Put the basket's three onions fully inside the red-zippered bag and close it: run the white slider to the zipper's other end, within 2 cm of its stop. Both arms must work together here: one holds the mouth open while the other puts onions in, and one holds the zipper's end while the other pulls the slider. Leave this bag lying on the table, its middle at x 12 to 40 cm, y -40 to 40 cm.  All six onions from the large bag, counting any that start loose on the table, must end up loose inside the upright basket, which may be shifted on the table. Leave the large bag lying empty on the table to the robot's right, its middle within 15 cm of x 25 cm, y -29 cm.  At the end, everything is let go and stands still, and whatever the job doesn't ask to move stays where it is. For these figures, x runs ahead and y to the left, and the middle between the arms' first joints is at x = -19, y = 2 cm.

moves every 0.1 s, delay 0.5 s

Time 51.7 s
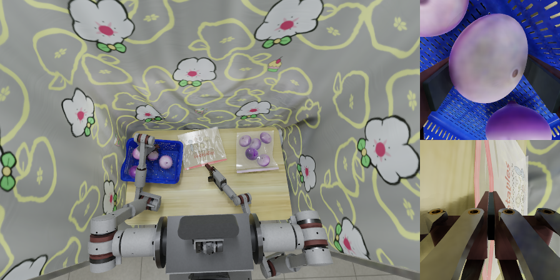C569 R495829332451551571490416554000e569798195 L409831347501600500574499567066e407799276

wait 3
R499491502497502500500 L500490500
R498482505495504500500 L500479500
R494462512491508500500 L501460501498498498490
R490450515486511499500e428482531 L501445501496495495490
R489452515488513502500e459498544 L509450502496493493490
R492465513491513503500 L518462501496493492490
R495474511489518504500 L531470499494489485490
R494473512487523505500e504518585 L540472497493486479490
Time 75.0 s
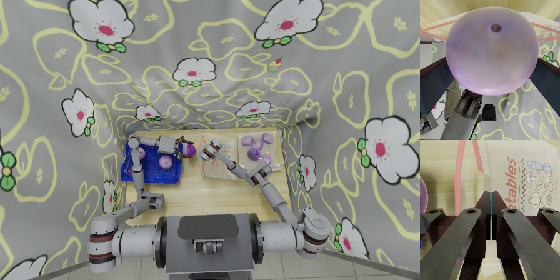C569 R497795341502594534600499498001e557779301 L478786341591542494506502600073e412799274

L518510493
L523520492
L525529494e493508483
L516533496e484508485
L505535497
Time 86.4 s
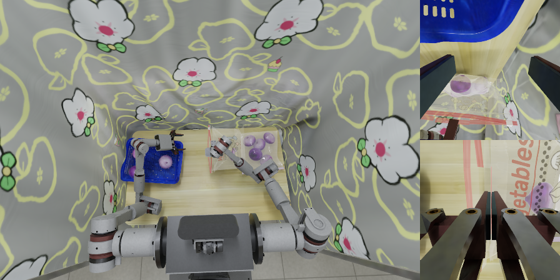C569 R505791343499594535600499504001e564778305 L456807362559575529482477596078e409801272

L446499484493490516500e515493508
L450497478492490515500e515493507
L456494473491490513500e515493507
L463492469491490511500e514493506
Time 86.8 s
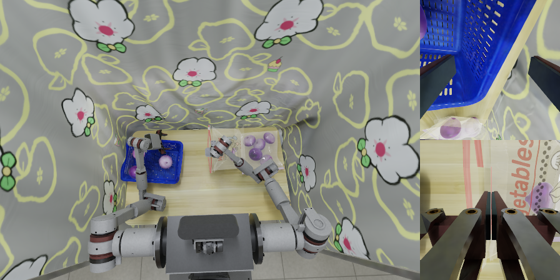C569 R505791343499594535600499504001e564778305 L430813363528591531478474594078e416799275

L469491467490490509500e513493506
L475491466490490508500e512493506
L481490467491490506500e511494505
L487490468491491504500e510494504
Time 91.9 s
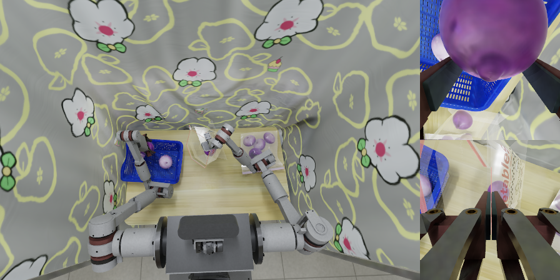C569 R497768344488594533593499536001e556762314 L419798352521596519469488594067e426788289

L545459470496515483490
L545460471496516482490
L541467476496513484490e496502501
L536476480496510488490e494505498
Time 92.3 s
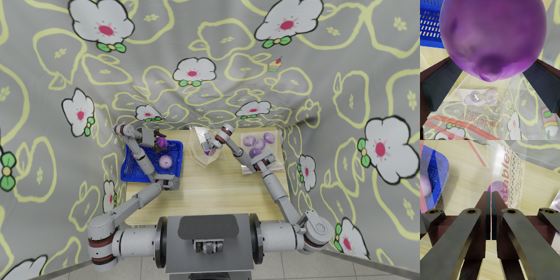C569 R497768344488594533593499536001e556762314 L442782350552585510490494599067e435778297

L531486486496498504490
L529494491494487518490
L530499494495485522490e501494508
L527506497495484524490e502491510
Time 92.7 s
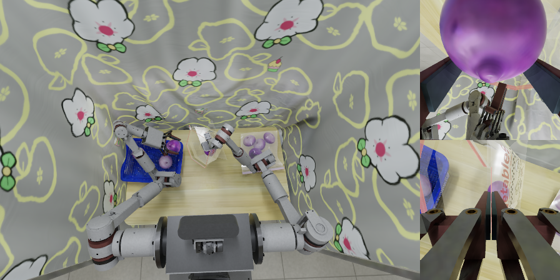C569 R497768344488594533593499536001e556762314 L465762338576564490514500599068e437774299

L524517500497490515490
L522526501499497506490
L519538503499499503490
L518544505
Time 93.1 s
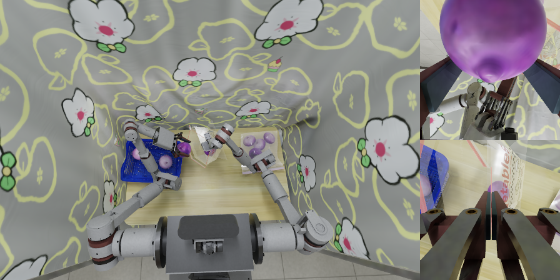C569 R497768344488594533593499536001e556762314 L478760334565575492499512599068e438775299

L517546505e491524479
L518545505e492520480
L520543505
L519543505
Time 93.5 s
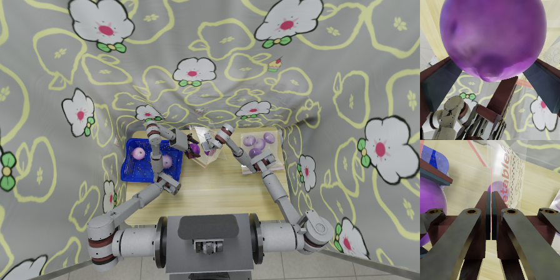C569 R497768344488594533593499536001e556762314 L488769336555584496487513598067e437777298

L515536503
L511528502
L505514501e490504500
L501504499e491501503
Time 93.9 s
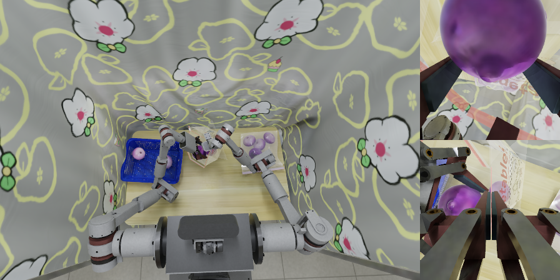C569 R497768344488594533593499536001e556762314 L495785339554584496487513598067e433785291

hold
hold
hold
L500500500500500500514
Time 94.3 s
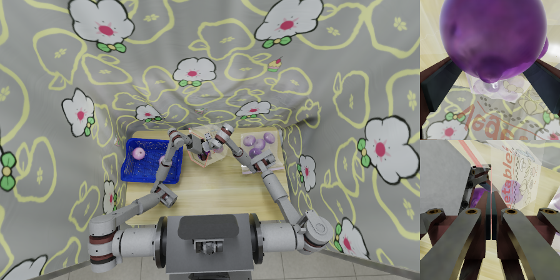C569 R498768344489594532593498537001e556762314 L501798341554584496487513598067e431789287

L500500500500500500512
L500500500500500500510
hold
hold
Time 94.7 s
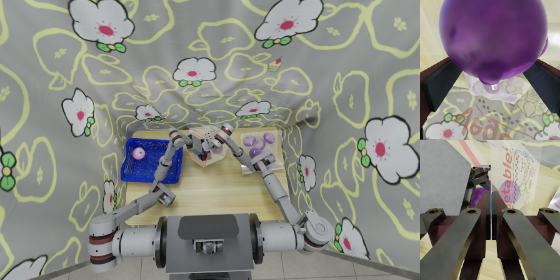C569 R498768344489594532593498536001e556762314 L501799341554584496487513598067e429789287

hold
hold
hold
hold
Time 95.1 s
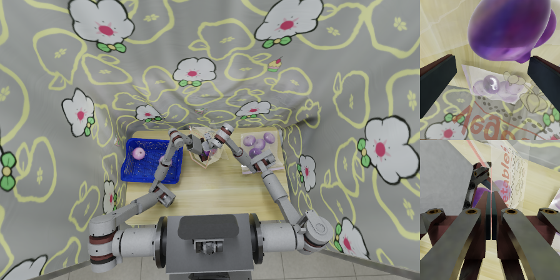C569 R497768344489594532593499537001e556762314 L501799341554584496487513598077e429789287

hold
hold
hold
hold
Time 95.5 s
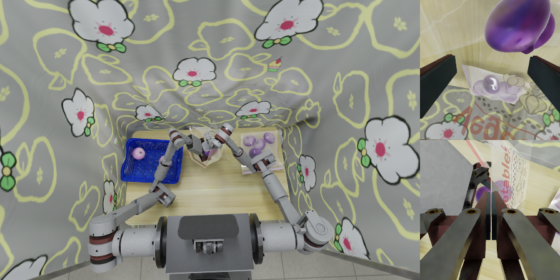C569 R497768344489594532593499537001e556762314 L501799341554584496487513598077e429789287

L495491498500500500470
L490481496500500500470
L483464494500500500478
L477451493
L475445493501501499532
L473446491501502499532
L468450490504513498522
L464453488507523498506
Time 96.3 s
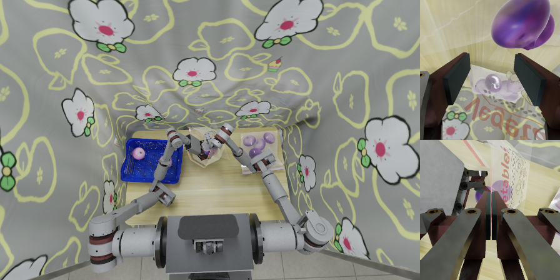C569 R497768344489594532593499537001e556762314 L498794339553584495487514598048e430788289

L471466492506518499500
L481476495504511499500
L491489498501505499500
L498496501e493498504
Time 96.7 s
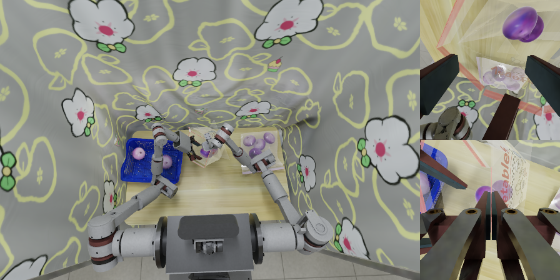C569 R497768344489594532593499537001e556762314 L486772334554584492493514599075e433779298

Le493500502
hold
hold
hold
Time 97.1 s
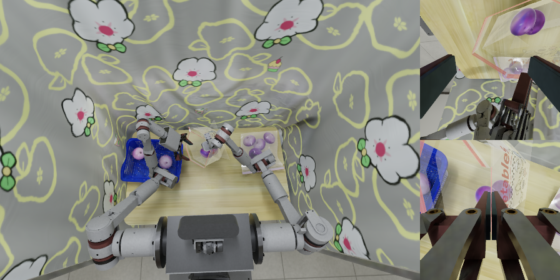C569 R497768344489594532593499537001e556762314 L476759330552584486515507599077e433770306

L500501500e499501500
L499502502501500500500e499502499
L498504505503501500500e499503498
L497506508504501499500e499504497
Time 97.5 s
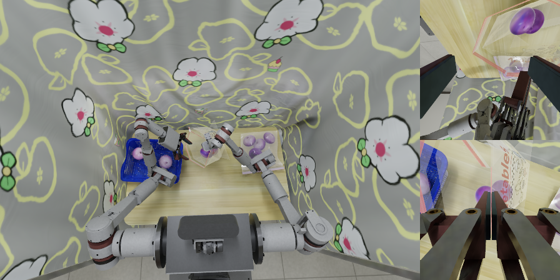C569 R497768344489594532593499537001e556762314 L475759330553584486516507598077e431770306

L496508511504500499500e499505496
L494511513504500500500e499506495
L492513515505501500500e498507494
L490514516506501500500e498509493
L487516517507500501500e497509492
L485518518508501501500e497510492
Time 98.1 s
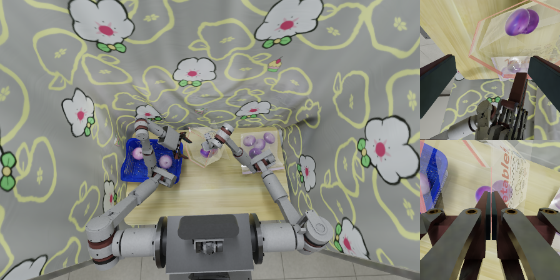C569 R497768344489594532593499537001e556762314 L474761333553584490518501598077e431771305

L482520518508502502500e497511491
L479521518508501504500e498511491
L476522517508501505500e498511490
L473524516508502505500e497511489
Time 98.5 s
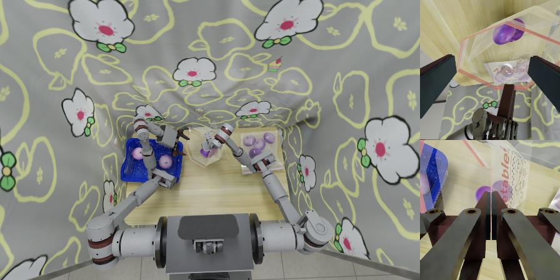C569 R497768344489594532593499537001e556762314 L470767340552585497519492598077e430774303

L470525515508503507500e497512489
L467526513507503508500e497511489
L465526510507503509500e497511488
L463525507506504510500e497511488
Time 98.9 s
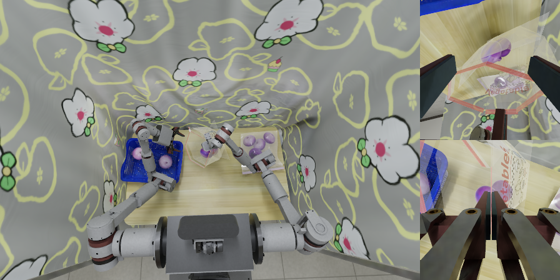C569 R497768344489594532593499537001e556762314 L462774347548588506522482596077e430778300

L462525505505504511500e497510488
L460524502504504511500e497510488
L460523499503505511500e497510488
L460522497502505512500e497509488
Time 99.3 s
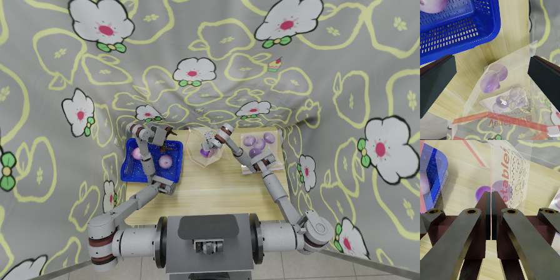C569 R497768344489594532593499537001e556762314 L446786353537592515531473591077e429783294

L460520494501505512500e497509488
L461518491500506512500e497508489
L463516490499506512500e497508490
L466514490498505511500e497507490
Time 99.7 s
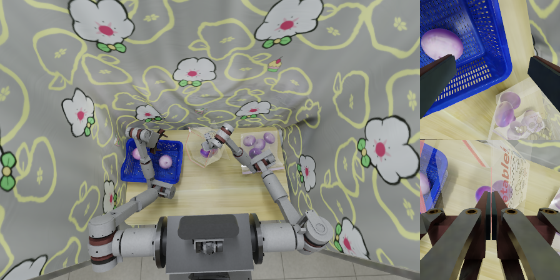C569 R497768344489594532593499537001e556762314 L429796354522596519542473586077e428787289

L469512489498505510500e498506491
L472510489498504509500e498506491
L476508489498504507500e498505493
L479506490498504506500e499504494
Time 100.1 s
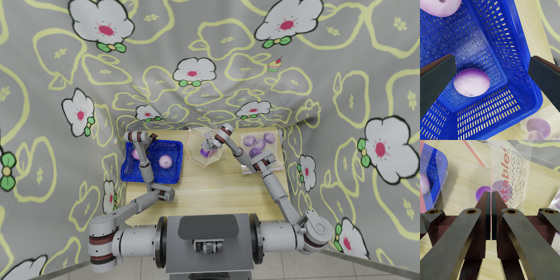C569 R497768344489594532593499537001e556762314 L413804351506598518554482582077e427791285

L483505492498503505500e499503496
L489504494498502504500e499502497
L493502497e499501498
L497501499e500500500
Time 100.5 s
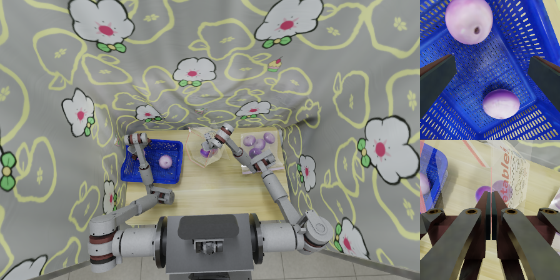C569 R497768344489594532593499537001e556762314 L402808346495599515561491579077e426793282

hold
hold
hold
hold
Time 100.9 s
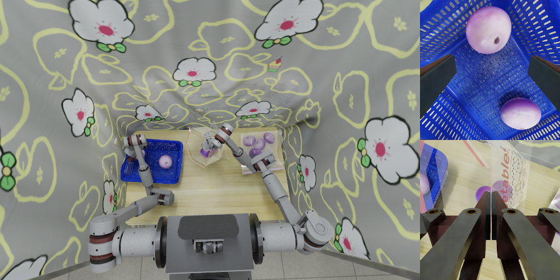C569 R497768344489594532593499537001e556762314 L395809343489599512565498576077e426794280

L499506501
L498513501
L495527502e482513483
L493539503e476517477
L491539501
L494535501
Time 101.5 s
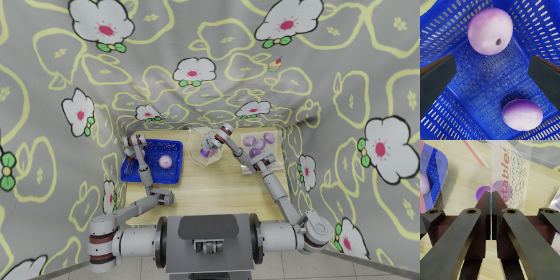C569 R497768344489594532593499537001e556762314 L395810343488598513565498576077e424795278

L496526501e483508486
L497518500e480507490
L495512502
L496509503
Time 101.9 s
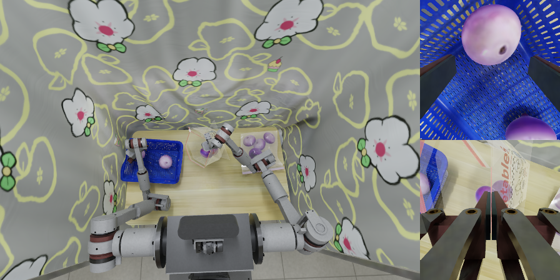C569 R497768344489594532593499537001e556762314 L393822345488598513565498576077e420799272

L498502501500500501470
L500497500500500501470e488501501
L501497500500500500478e485501502
L499497500500500500481
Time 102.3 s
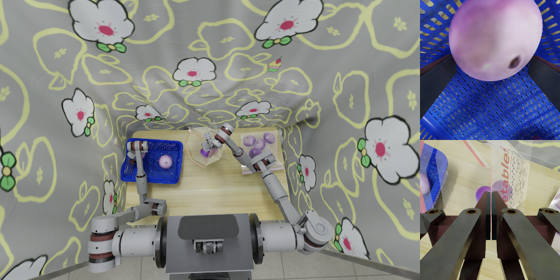C569 R497768344489594532593499537001e556762314 L391832346488599513565498576077e414802267

L499498500500500500481
L500500500500500500481
hold
hold
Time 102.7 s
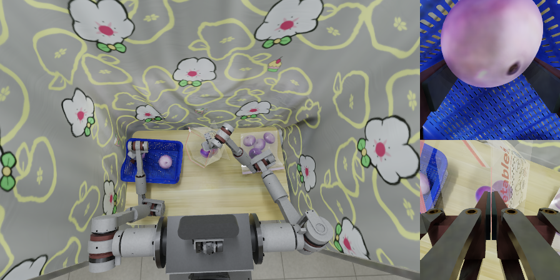C569 R497768344489594532593499537001e556762314 L390832346488598513564498576067e412803266

L501489499
L502478497
L504459498498498497490
L506443497496495494490
L519444509499491490490
L531452519501489487490e520470544
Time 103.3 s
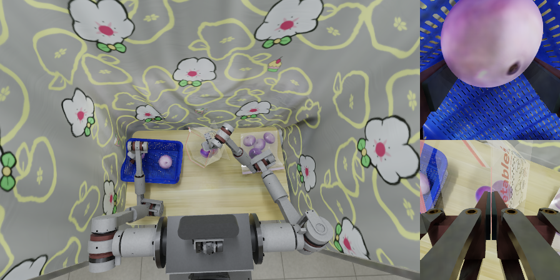C569 R497768344489594532593499537001e556762314 L390831345488599511564499577067e411802269

L545463527504487487490e528474530
L552472532508485488490
L559472523508486487490
L561469513507487488490
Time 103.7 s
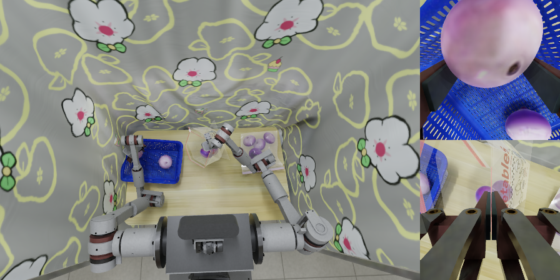C569 R497768344489594532593499537001e556762314 L394811345495600508558497581067e415795281

L561465501499491484490e530478511
L560463490491496478490e509477521
L552461484488498479490
L549460478488498480490
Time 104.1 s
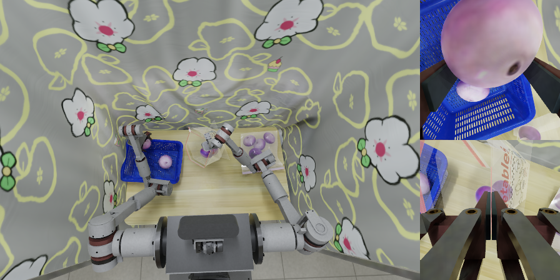C569 R497768344489594532593499537001e556762314 L415798356512598517537480591067e427784293

L548460475489498480490e497490511
L547461473489499481490
L546463472488499481490
L548464472488499480490e495506497
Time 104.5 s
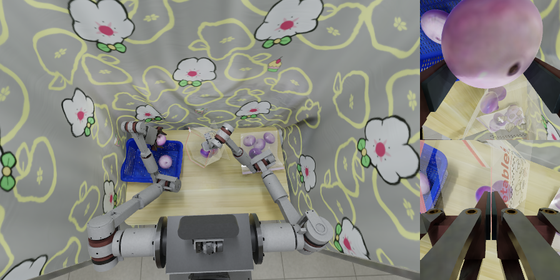C569 R497768344489594532593499537001e556762314 L440783353537592511521480596067e437777298

L543478475489494495490e495506498
L536493477489490511490
L532504482490490517490
L528512487490490519490e505494505
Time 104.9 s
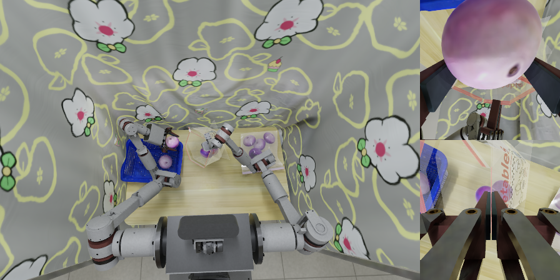C569 R497768344489594532593499537001e556762314 L459768344561580499514491599068e437773301

L524526494494495511490
L522537499
L518544502
L518545504
